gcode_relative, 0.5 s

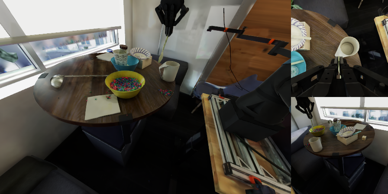R 473 -45 250, -8 -34 -94, -98 21 0, 3. Camera 387 446 292, 22 -71 -67, -92 -38 10

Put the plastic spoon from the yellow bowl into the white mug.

G91 G1 X-16.4 Y-22.2 Z2.0 A-3.1 B0.9 C-0.1 S0.1
